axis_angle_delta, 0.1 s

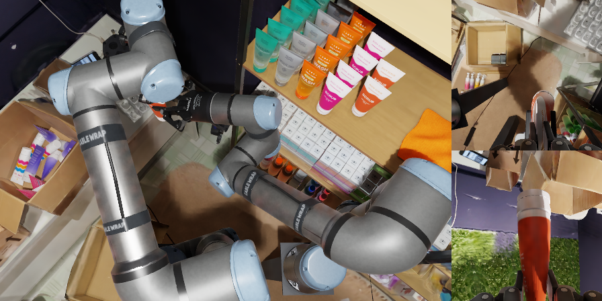R 411 224 554, 25 90 -36, -97 24 -6, 27. L 411 227 601, -7 9 -99, 96 -25 -9, 10. Camera -12 64 1463, 31 -1 -95, -1 -100 1

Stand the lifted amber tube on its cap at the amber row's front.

right position: 0.0 0.0 0.0; rotation: -0.44 -0.10 -0.89 0.1; gripper: 0.0
left rotation: -0.57 0.29 -0.77 0.1; gripper: 2.6
